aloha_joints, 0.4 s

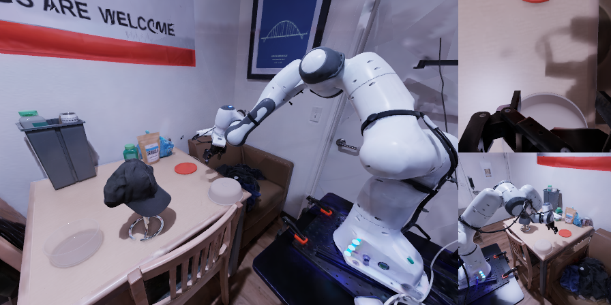R joints -21 47 27 -101 -45 155 -151, 719 71 159, 30 3 -95, 9 -100 -1, 88. Camera 7 574 620, 68 -60 -42, -64 -77 6
[-0.367, 0.820, 0.474, -1.757, -0.783, 2.710, -2.638, 1.00]

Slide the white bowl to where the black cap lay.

[-0.364, 0.825, 0.473, -1.747, -0.784, 2.709, -2.636, 1.00]
